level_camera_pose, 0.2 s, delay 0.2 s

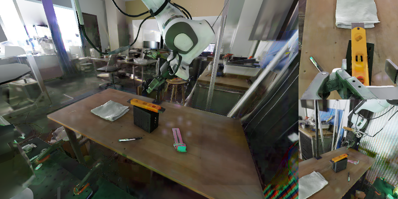R 19 227 572, -54 79 30, 49 1 87, 66. Camera 435, 1 45 89, 100 -3 0
R505557393446579530549501587066

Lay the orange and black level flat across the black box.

done
